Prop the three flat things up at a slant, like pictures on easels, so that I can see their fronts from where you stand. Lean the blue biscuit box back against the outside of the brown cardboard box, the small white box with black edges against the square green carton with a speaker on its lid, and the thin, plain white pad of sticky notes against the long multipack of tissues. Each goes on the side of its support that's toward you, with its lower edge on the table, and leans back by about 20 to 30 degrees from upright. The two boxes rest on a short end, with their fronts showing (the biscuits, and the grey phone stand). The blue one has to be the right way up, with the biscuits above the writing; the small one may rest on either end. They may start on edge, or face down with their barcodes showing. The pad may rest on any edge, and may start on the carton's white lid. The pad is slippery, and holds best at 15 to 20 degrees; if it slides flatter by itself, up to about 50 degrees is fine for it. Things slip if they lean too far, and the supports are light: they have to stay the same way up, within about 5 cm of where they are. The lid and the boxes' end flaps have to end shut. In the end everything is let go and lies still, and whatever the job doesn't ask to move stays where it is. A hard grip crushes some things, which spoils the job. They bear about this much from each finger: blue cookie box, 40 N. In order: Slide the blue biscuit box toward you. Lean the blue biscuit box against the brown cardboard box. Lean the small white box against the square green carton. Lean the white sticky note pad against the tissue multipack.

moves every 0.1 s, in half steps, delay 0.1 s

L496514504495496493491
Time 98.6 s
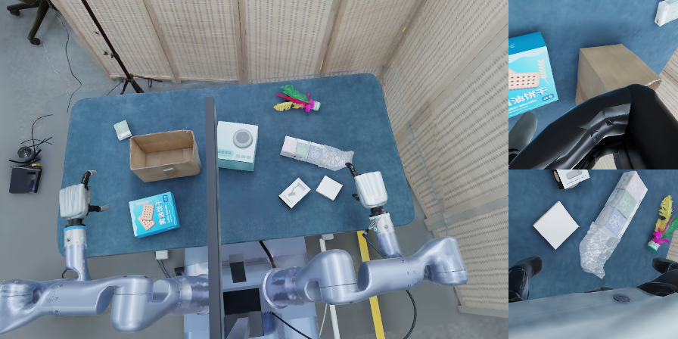C570 R580750333471583547471445579099e610689261 L373753324540575553472455585104e371685244

L491526505491492487491
L502528504484488482500
L514522503476486477500
L524520505472486479500
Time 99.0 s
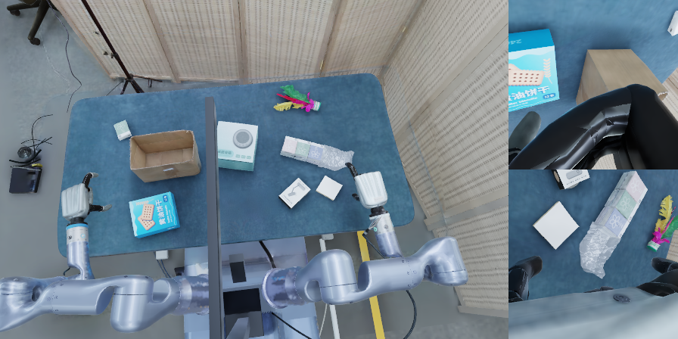C570 R580750333471583547471445579099e610689261 L374758325546575547460470587098e371682246

L528524503471488485500
L536530504469490489500
L540530504465490490500
L546530503465492492500
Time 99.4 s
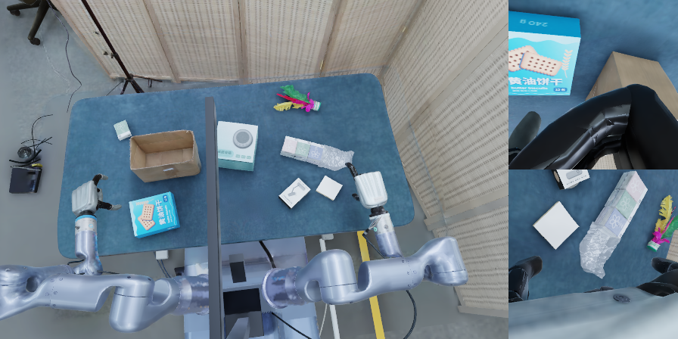C570 R580750333471583547471445579099e610689261 L380764325549581533451495587097e373674254

L546530503466494496500
L544530503466494500500
L542526505466494502500
L540520506465494504500
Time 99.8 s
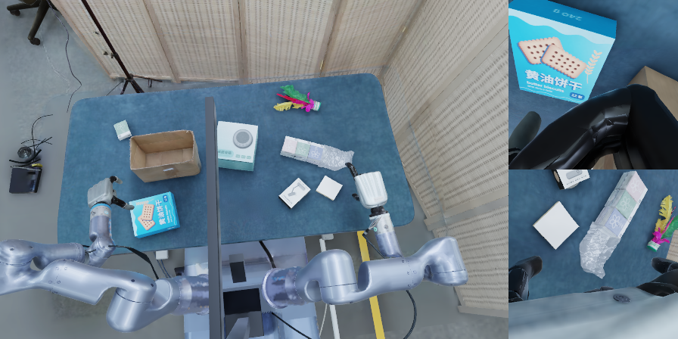C570 R580750333471583547471445579099e610689261 L388770325548587515448514584097e377669264

L536518504465494506500
L532516503467492508500
L530516503467492508500
L528514503467494510500
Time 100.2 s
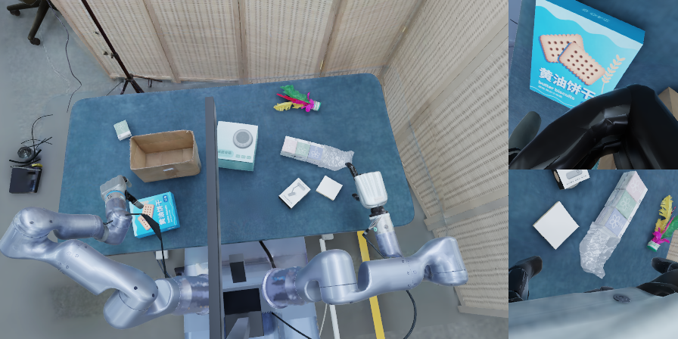C570 R580750333471583547471445579099e610689261 L394774325542591494443531576097e387664280

L526512503466492512500
L530514503468492513500
L534514502470492513500
L528522501483494506500
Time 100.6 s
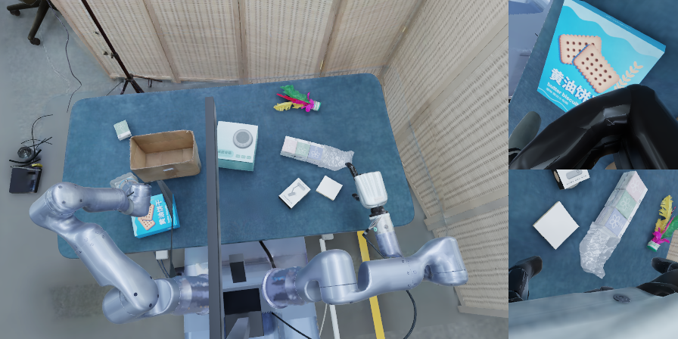C570 R580750333471583547471445579099e610689261 L400777326532590471436543563097e401664293

L524526501
L514524498
L510518501
L508514503
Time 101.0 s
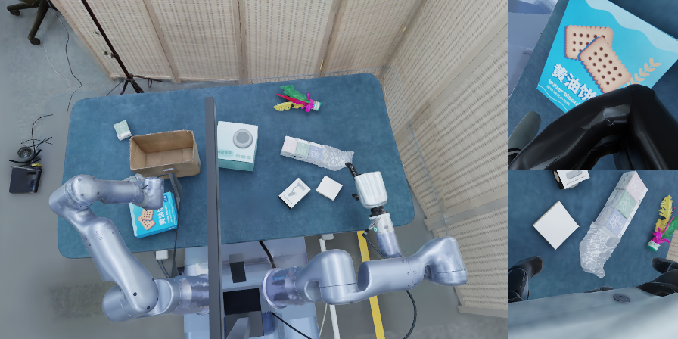C570 R580750333471583547471445579099e610689261 L404782326532589469435545561097e405668298

L508512503
L508512503
L508512503
L508512501
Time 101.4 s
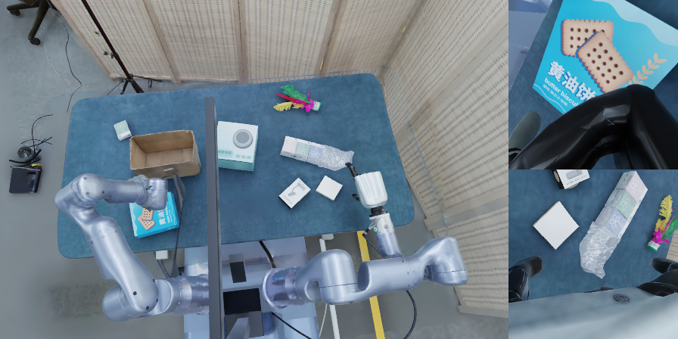C570 R580750333471583547471445579099e610689261 L406785326532590469435545561097e407671299

L506506501
hold
hold
hold
